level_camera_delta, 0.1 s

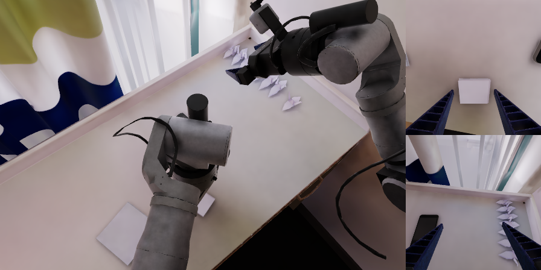R 97 525 510, -57 60 56, 69 -2 72, 103. L -11 692 220, -1 100 0, 55 0 84, 68. Camera 713, 0 87 50, 100 0 0

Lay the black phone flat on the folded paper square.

L499486503503502504504
